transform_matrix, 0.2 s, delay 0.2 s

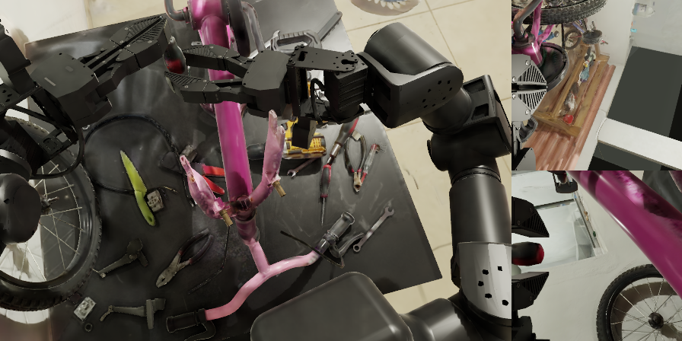R 505 8 433, 67 71 -22, -67 70 24, 45. L 528 17 503, 40 -90 -17, -86 -43 26, 5. Camera 150 44 971, 28 -13 -95, -42 -91 0
right matrix: -0.323 -0.673 0.666 0.505 0.014 0.700 0.714 0.008 -0.946 0.240 -0.217 0.433; gripper: 0.045
left matrix: 0.305 -0.864 0.401 0.528 -0.046 -0.434 -0.900 0.017 0.951 0.256 -0.172 0.503; gripper: 0.005

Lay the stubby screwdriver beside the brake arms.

right matrix: -0.328 -0.700 0.634 0.464 -0.047 0.683 0.729 -0.031 -0.943 0.209 -0.257 0.434
left matrix: 0.305 -0.864 0.401 0.528 -0.047 -0.434 -0.899 0.017 0.951 0.256 -0.173 0.503; gripper: 0.000
